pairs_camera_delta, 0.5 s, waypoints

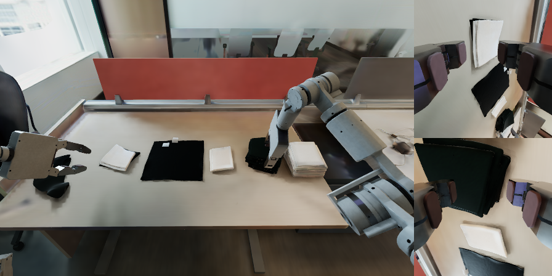R 299 83 968, 8 45 89, -17 88 -44, 99. L -554 95 892, 25 16 96, 24 -97 10, 66. Base. Camera 766, 0 -79 -61

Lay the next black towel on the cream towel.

R: position x=+4 y=+8 z=+32 rotation rx=+0.4 ry=-7.1 rz=-5.0 grip=+1 | L: position x=+0 y=+0 z=+0 grip=-1 | base forward=+0 left=+0 turn_left=+0.1
